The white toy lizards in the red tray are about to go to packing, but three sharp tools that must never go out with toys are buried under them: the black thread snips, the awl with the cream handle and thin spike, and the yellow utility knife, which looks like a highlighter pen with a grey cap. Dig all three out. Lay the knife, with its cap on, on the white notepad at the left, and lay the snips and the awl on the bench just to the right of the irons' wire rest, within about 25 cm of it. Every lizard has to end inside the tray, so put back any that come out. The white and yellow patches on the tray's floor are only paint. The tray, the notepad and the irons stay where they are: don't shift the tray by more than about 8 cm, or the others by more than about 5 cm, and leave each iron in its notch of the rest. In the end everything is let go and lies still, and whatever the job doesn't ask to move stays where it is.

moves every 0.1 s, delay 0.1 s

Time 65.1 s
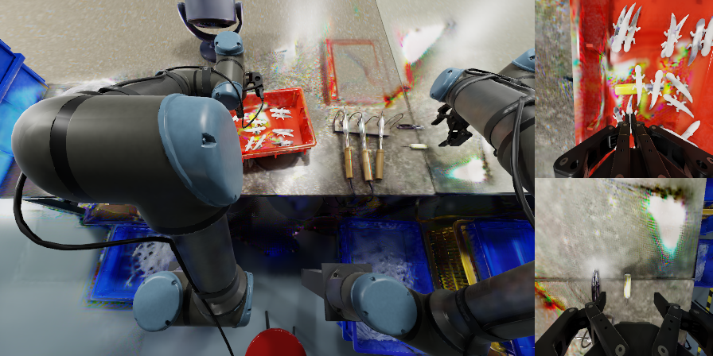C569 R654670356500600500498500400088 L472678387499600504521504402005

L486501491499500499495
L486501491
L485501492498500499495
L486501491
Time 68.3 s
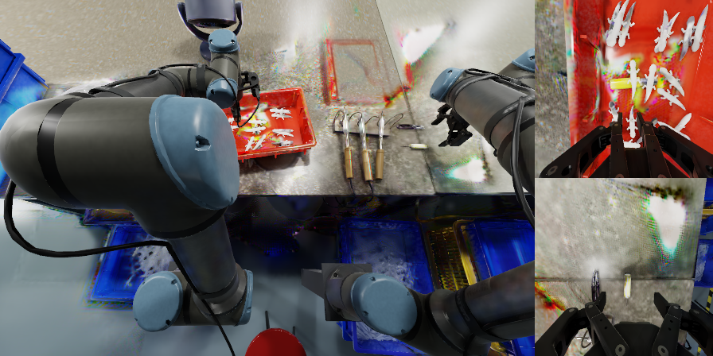C569 R654670356500600500498500400088 L470677384500600500521500402029

L514501506
L513501505
L512501505
L510501504
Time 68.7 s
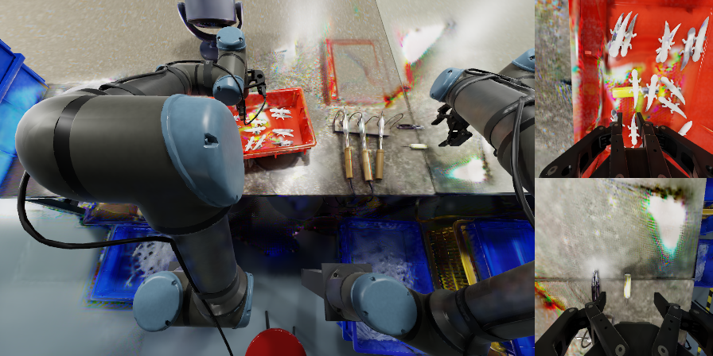C569 R654670356500600500498500400088 L475677386500600500521500402029

L509501504
L508501503
L508501503
L507501503
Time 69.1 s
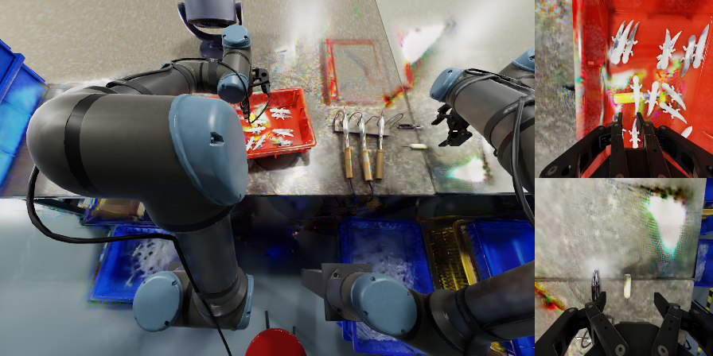C569 R654670356500600500498500400088 L478677388500600500521500402029

L506501503
L505501502
L505501502
L505501502
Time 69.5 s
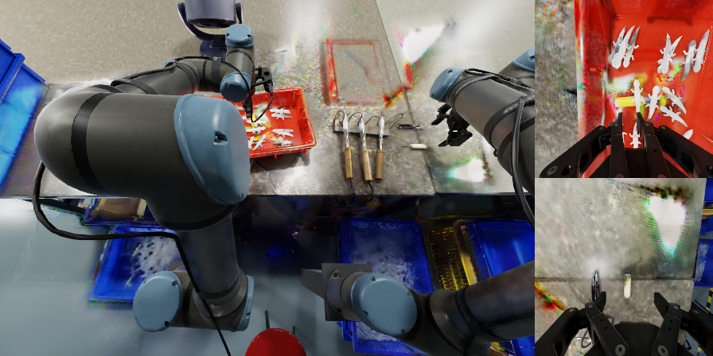C569 R654670356500600500498500400088 L480677389500600500521500402029

L504501502
L504501501
L503501501
L503502501
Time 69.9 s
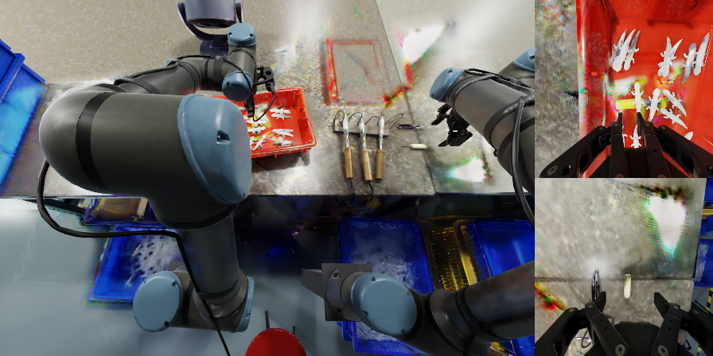C569 R654670356500600500498500400088 L482677389500600500521500402029

L503502501
L503501501
L503501501
L502501501
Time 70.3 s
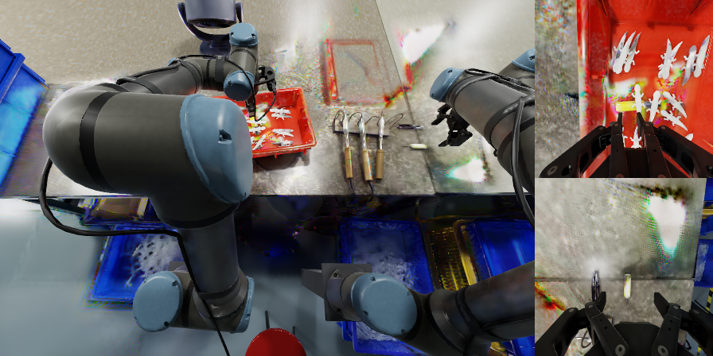C569 R654670356500600500498500400088 L483677390500600500521500402029

L503501501
L503501501
L503501501
L502501501
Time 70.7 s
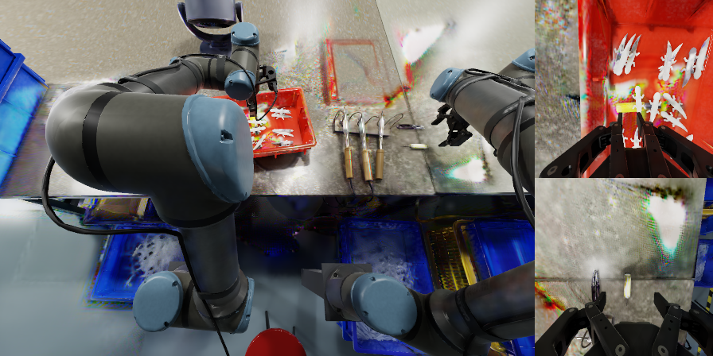C569 R654670356500600500498500400088 L484677390500600500521500402029

L503501501
L502501501
L501501500499477500500
L500501500499454500500
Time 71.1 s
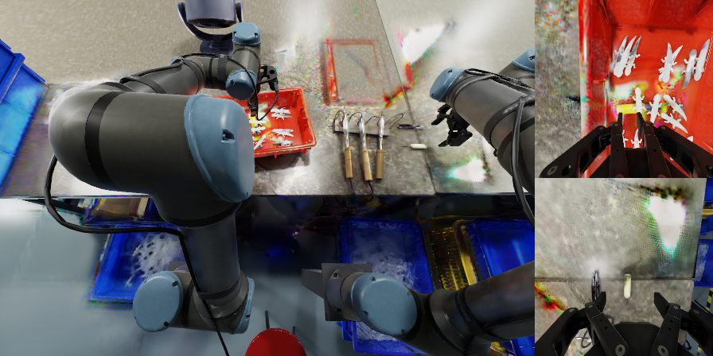C569 R654670356500600500498500400088 L485677390500600500523500403029

L500501500500436500507
L500502500500437500507
L500501500500436500510
L500501500499437500500
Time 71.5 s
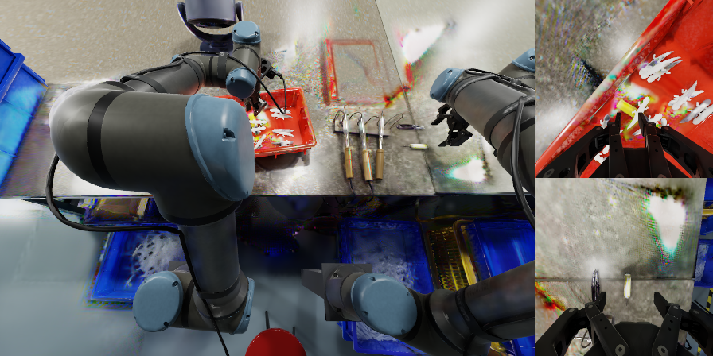C569 R654670356500600500498500400088 L484677391500600500582500443036

L500501500500436500506
L500501500500436500500
L500501500500459500500
L500500500500483500500
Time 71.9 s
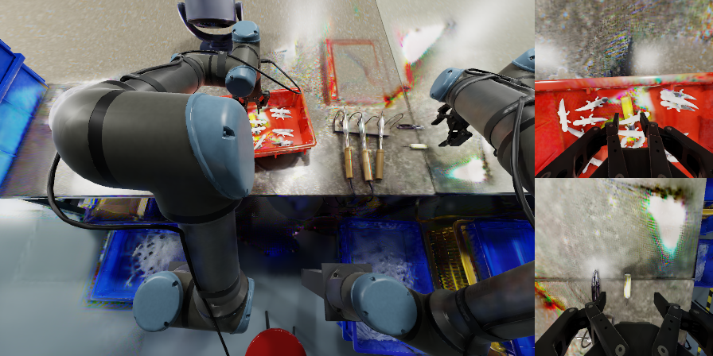C569 R654670356500600500498500400088 L485677390500600500600500510042

hold
hold
hold
hold
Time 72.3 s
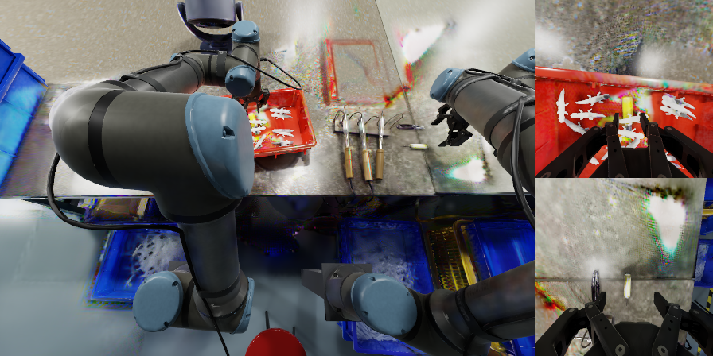C569 R654670356500600500498500400088 L484677391500600500597500524042

L499506502500499500500
L498512503
L497517504500498500500
L497514503
L498514503500498500500
L498515502
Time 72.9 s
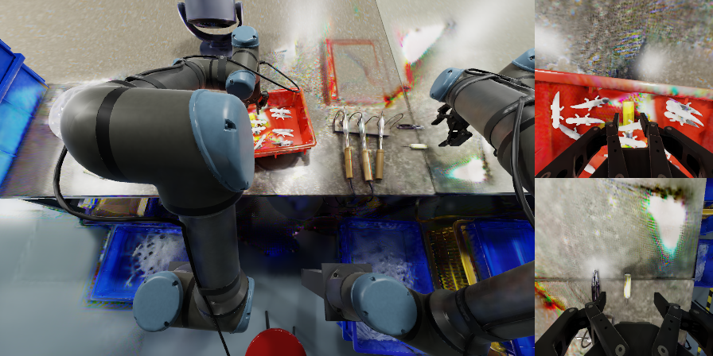C569 R654670356500600500498500400088 L484682392500600500597500526042

L499517501
L499516500
L500512500
L500509500
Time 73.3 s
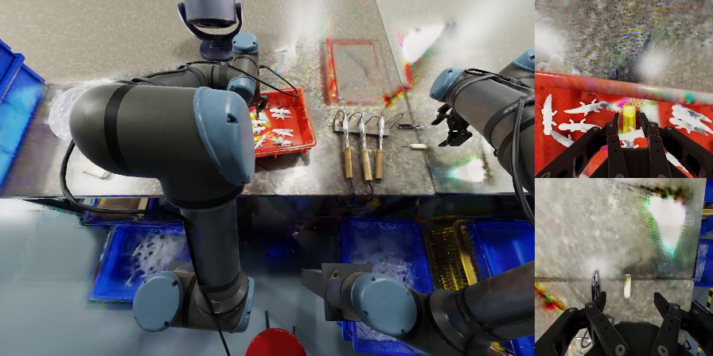C569 R654670356500600500498500400088 L483687392500600500596500527042

L500504500
L500503499
L500502499499499500494
L500502499499499500494
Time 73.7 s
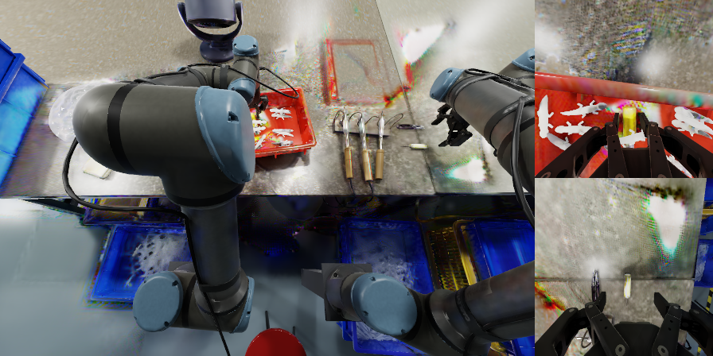C569 R654670356500600500498500400088 L483688392500600500596500527042

L500501500500500500495
hold
hold
hold
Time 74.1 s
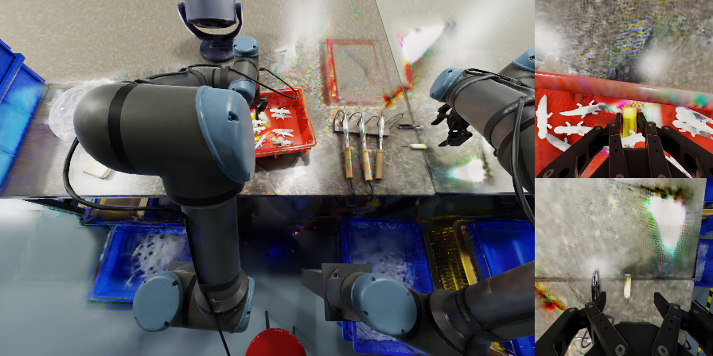C569 R654670356500600500498500400088 L483689392500600500596500527036

hold
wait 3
L500499500500500500464
L500500500500500500464
L500500500500500500466
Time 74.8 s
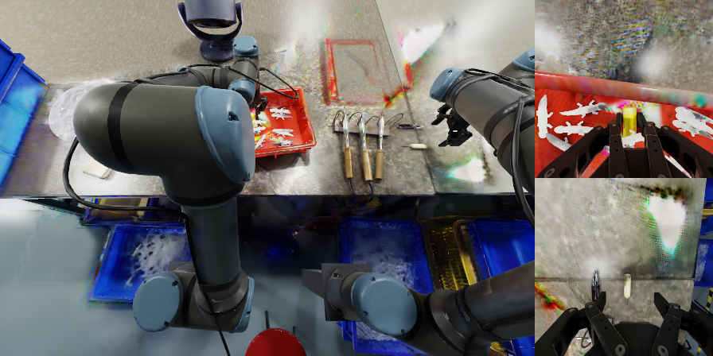C569 R654670356500600500498500400088 L483689392500600500596500527029

L500500500500500500477
L500501500500500500477
L500501500500500500477
L500495501506500501490
L499489501512500503490
L499484501517500505490
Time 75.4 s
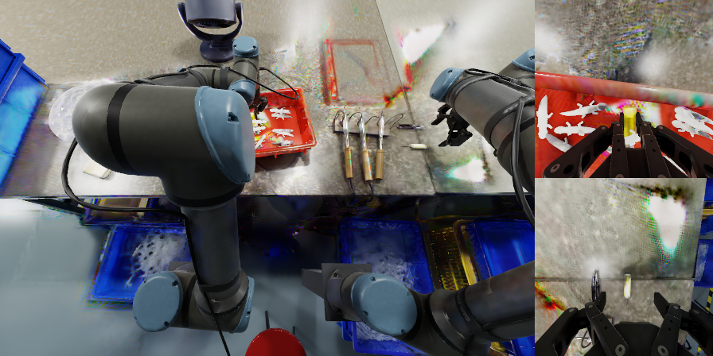C569 R654670356500600500498500400088 L483688393499600504596500527024

L499483501518500506490
L500483502518500505490
L500483501518500505490
L500485502517500505490
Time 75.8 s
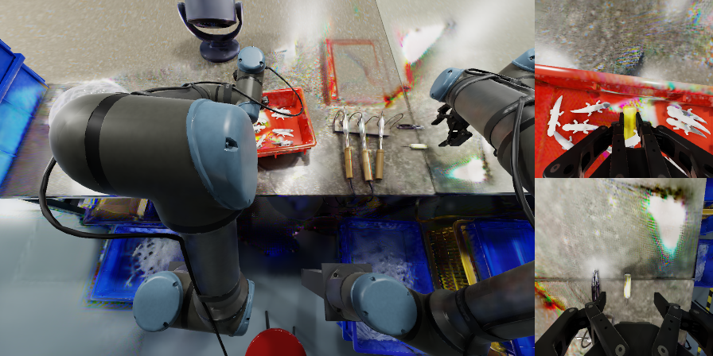C569 R654670356500600500498500400088 L483682393493596526596500527024

L499487501517500505490
L499489502516500505490
L499489501516500505490
L500489502516500505490
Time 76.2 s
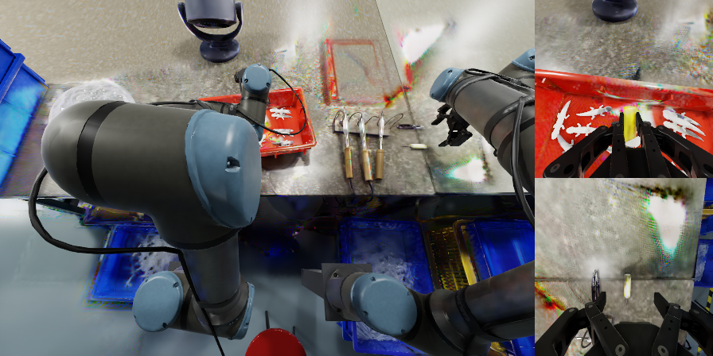C569 R654670356500600500498500400088 L483677394487588546596500527024

L500489502516500505490
L499491503515500504490
L499491504513500504490
L498492504512500504490
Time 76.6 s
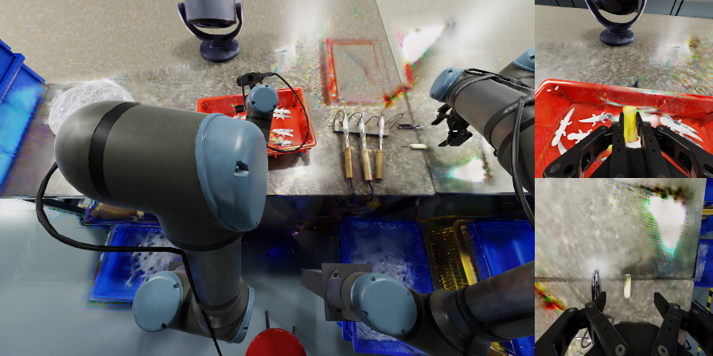C569 R654670356500600500498500400088 L483673395482576562596500527024

L499492504512500504490
L499490502508500503490
L500487501503500501490
L500489500
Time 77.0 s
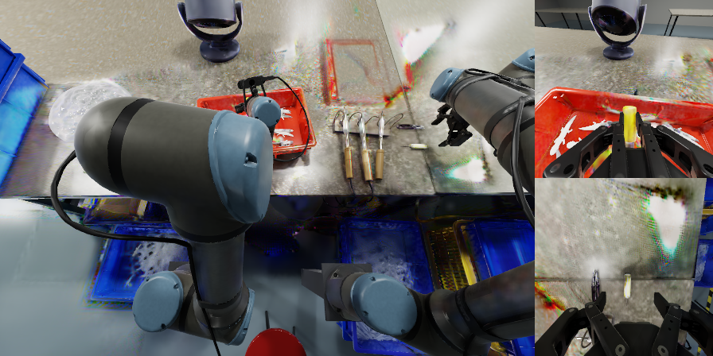C569 R654670356500600500498500400088 L482669397480567571596500527024

L500488498494500498490
L500488496488500497490
L501486496486500496490
L501487496486500496490
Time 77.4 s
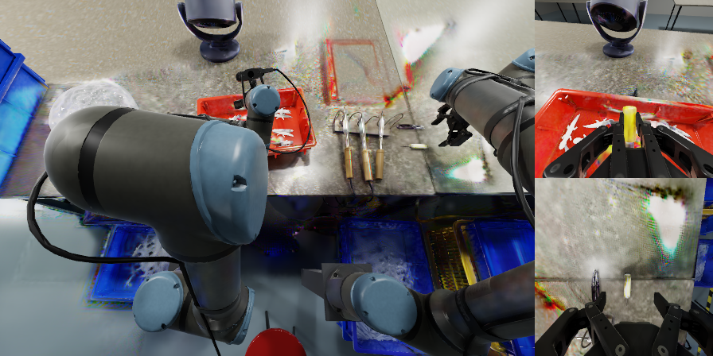C569 R654670356500600500498500400088 L482665396481574565596500527024

L501487496485500495490
L501486496487500496490
L501486496486500496490
L501487495486500496490
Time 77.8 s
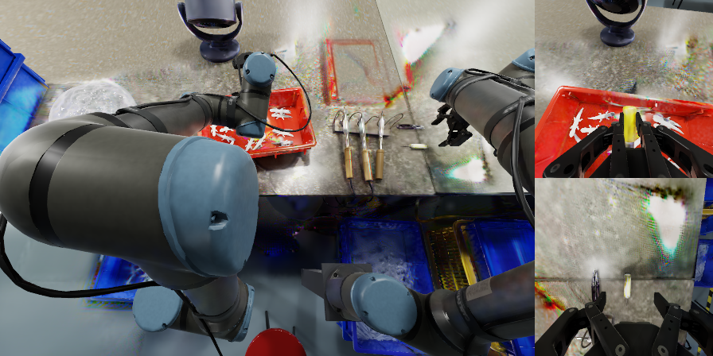C569 R654670356500600500498500400088 L483660394486585551596500527024

L501487496486500496490
L501493498493500498490
L500497500
hold
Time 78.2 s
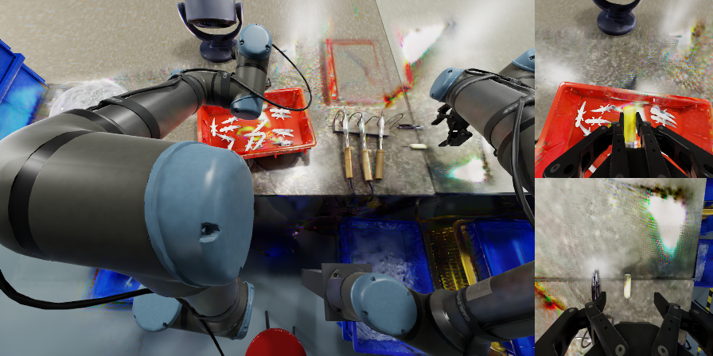C569 R654670356500600500498500400088 L483657393489592539596500527024

hold
hold
L495500500
L484501503498501501490
L466502507496502502490
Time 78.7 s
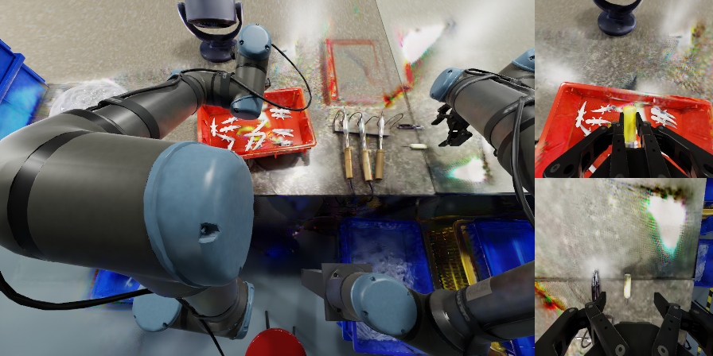C569 R654670356500600500498500400088 L482657393489591539596500527024

L448503510494503503490
L431504511493504504490
L417504509491505505490
L404504505490506504490
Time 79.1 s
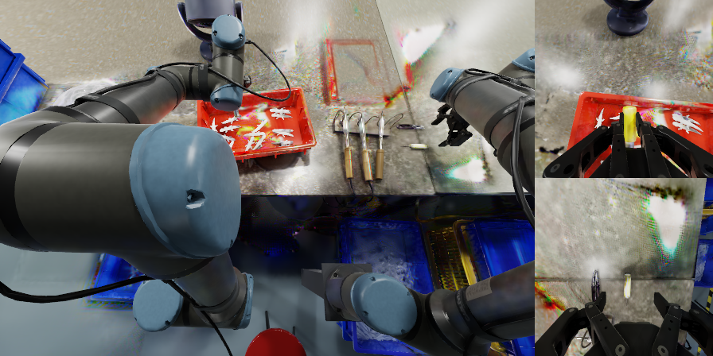C569 R654670356500600500498500400088 L463657396486593533597506523024

L395505499489507503490
L389505493489507502490
L384504485488508501490
L382504476488508499490
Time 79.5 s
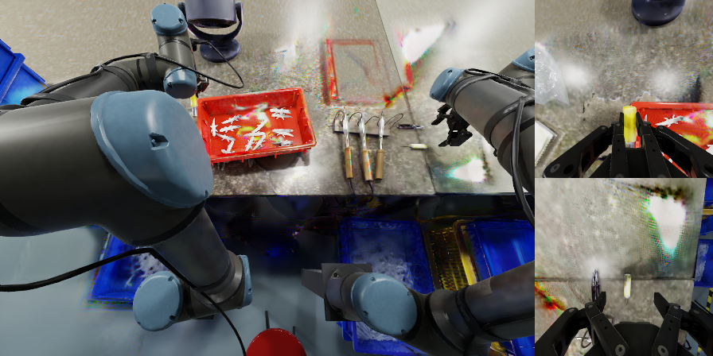C569 R654670356500600500498500400088 L425658396485596521598513514024

L384503468488508498490
L390502461490508497490
L396501455491508496490
L404501451492508494490
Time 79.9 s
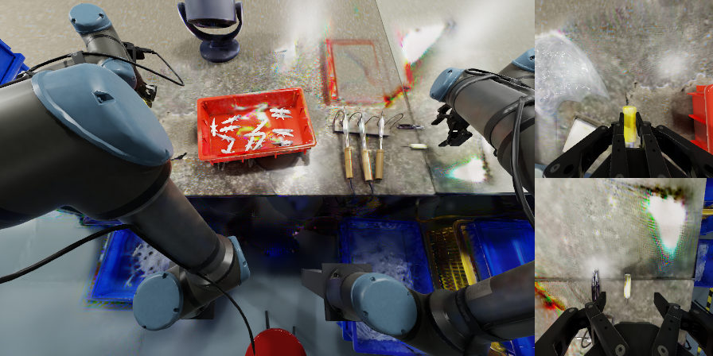C569 R654670356500600500498500400088 L383659384488599509599511502024

L414500450494507494490
L426501451495506494490
L439500454496505495490
L451499462497504496490
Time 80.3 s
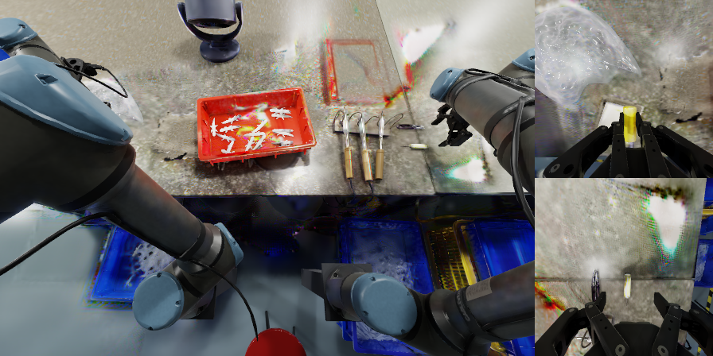C569 R654670356500600500498500400088 L353659366496600502600504493024

L465500470498503496490
L479501482499502497490
L491501492
L498501499
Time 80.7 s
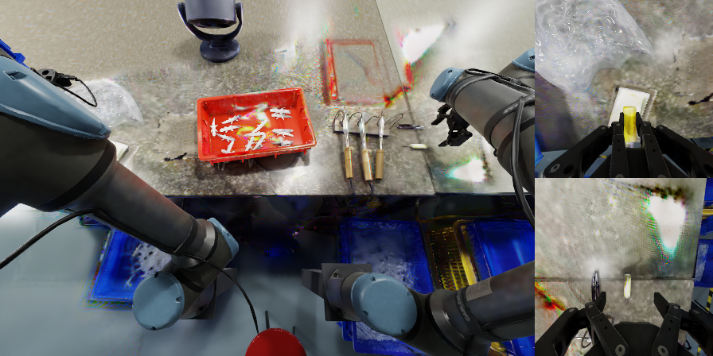C569 R654670356500600500498500400088 L341659356500600500599500490024

hold
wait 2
L499521501
L499558501
L501573500
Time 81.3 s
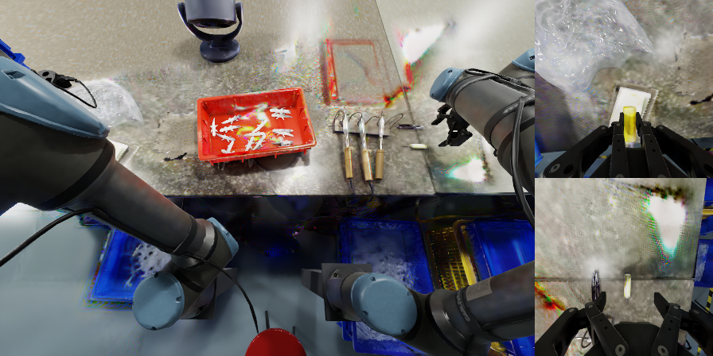C569 R654670356500600500498500400088 L340663356500600500599500490024

L502549499
L501515499
hold
hold
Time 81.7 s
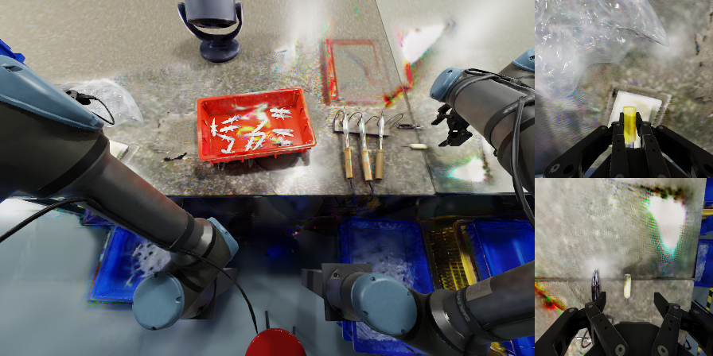C569 R654670356500600500498500400088 L341678356500600500599500490024

hold
L500506500
L500512500
L500517500
L500514500
L500510500
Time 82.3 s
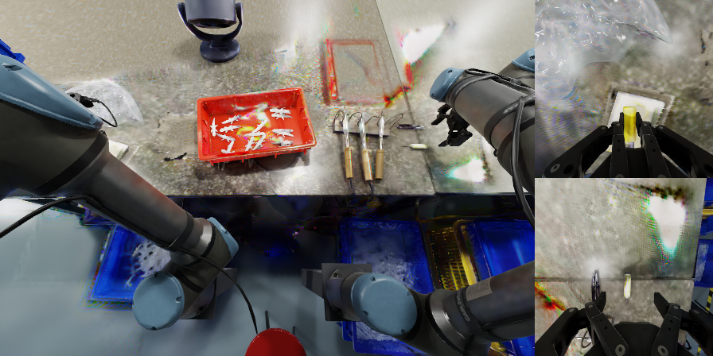C569 R654670356500600500498500400088 L341682356500600500599500490024

L500507500
L500505500
L500503500
L500501500500500500521
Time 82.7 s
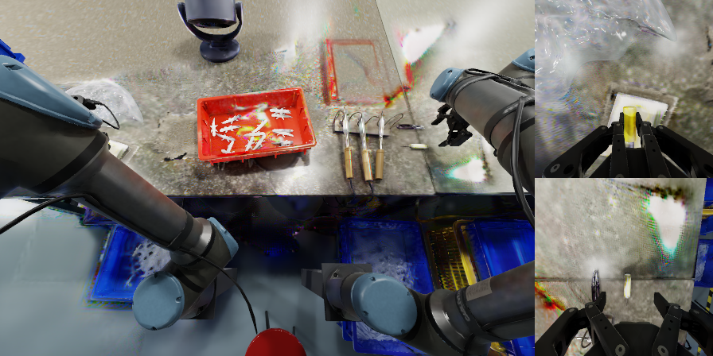C569 R654670356500600500498500400088 L341684356500600500599500490024

L500501500500500500521
L500500500500500500521
L500499500500500500512
L500493500
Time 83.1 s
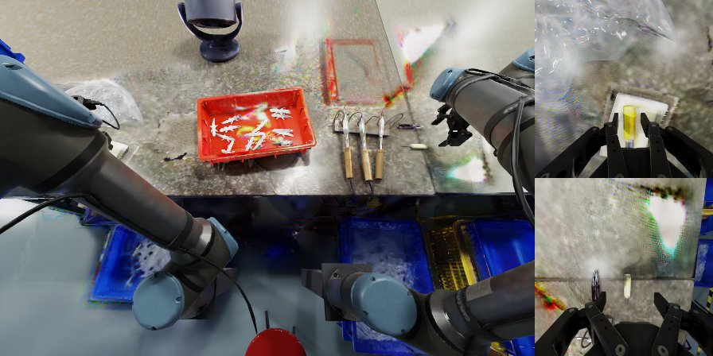C569 R654670356500600500498500400088 L341684356500600500599500490045

L500487500
L500481500
L500485500
L500485500500500500540
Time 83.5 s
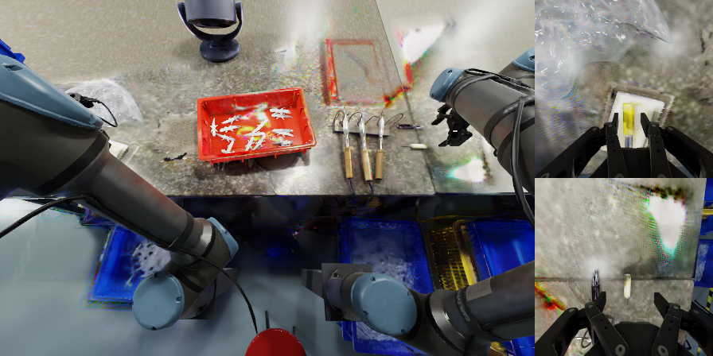C569 R654670356500600500498500400088 L341680356500600499599499490045

L499484501500500500540
L499480501501500501540
L499481501501500501528
L500482500500500500515
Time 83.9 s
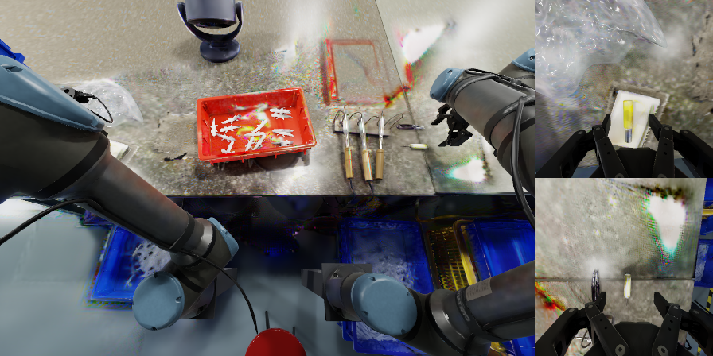C569 R654670356500600500498500400088 L341675356500600500599500490079

L500482500
L500481500
L499481500
L499487500
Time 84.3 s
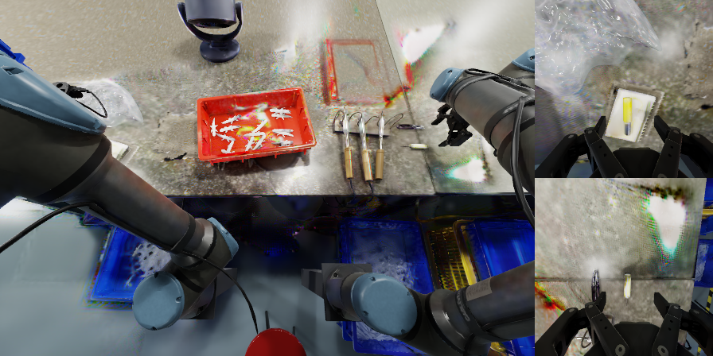C569 R654670356500600500498500400088 L341669356501600499599499490088

L499493500
L500498500
hold
hold
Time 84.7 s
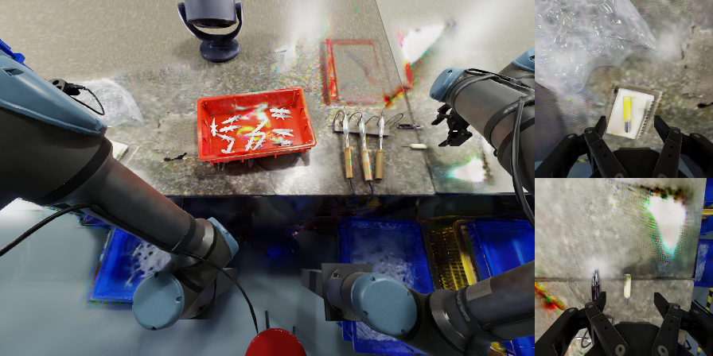C569 R654670356500600500498500400088 L341667356501600499599499490088

hold
hold
hold
hold
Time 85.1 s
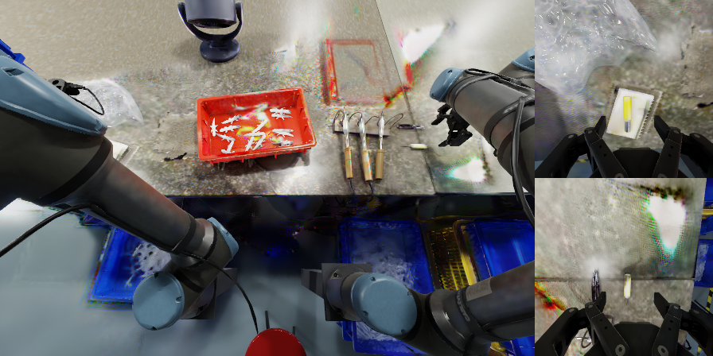C569 R654670356500600500498500400088 L341667356501600499599499490088

hold
hold
hold
hold
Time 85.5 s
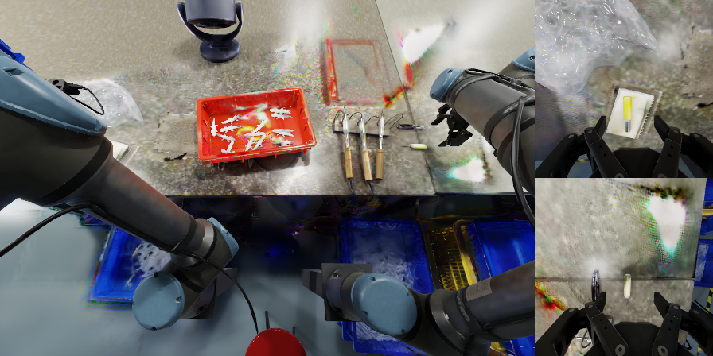C569 R654670356500600500498500400088 L341667356500600499599499490088

hold
hold
hold
hold
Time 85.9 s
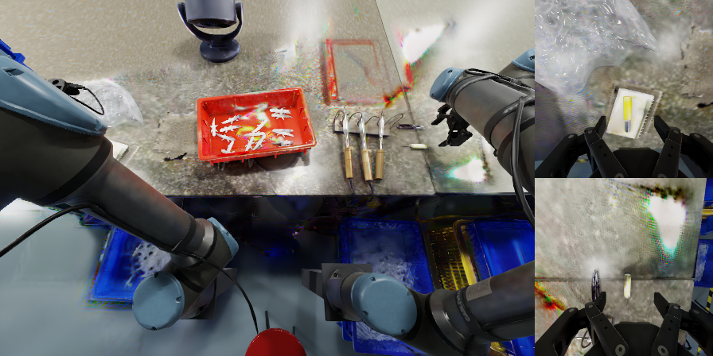C569 R654670356500600500498500400088 L341667356500600499599499490088

done
